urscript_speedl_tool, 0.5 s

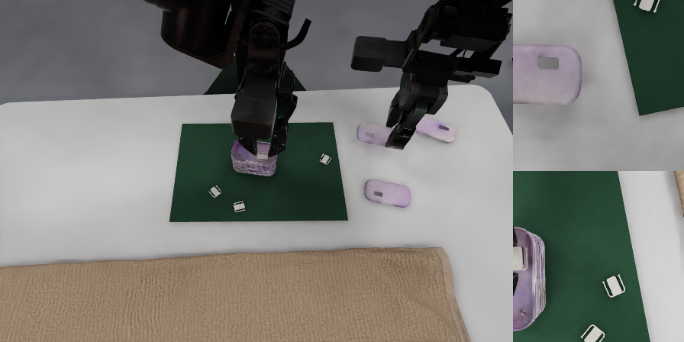R 9 486 301, -3 99 -14, -98 0 18, 22. L 272 521 358, 0 100 0, 24 0 97, 47. Camera 559, 0 88 47, 100 1 0

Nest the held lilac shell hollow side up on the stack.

speedl(in_tool([0.011, 0.018, -0.048, 0.00, -0.21, 0.00]), a=5) # right
rq_move(87) # right
speedl(in_tool([0.000, 0.000, 0.000, 0.00, 0.00, 0.00]), a=5) # left
rq_move(150) # left
